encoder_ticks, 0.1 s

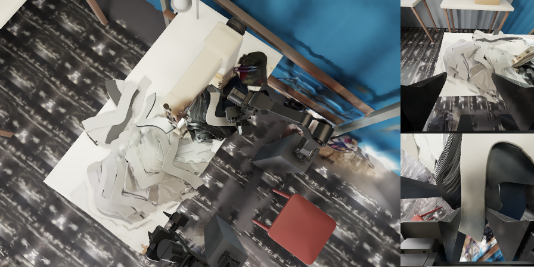R joints 5 101 75 -57 -16 -35, 342 -230 78, 10 28 -96, 66 -73 -14, 42. L joints 0 70 73 -45 0 0, 350 302 265, 75 -1 -66, -1 -100 1, 86. Camera 336 60 1283, 9 -12 -99, -81 -59 0
2103,3197,2907,1399,1870,1647,42,2045,2844,2878,1539,2052,2044,86

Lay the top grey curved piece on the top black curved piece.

2103,3196,2905,1402,1870,1647,58,2045,2844,2878,1539,2052,2044,86
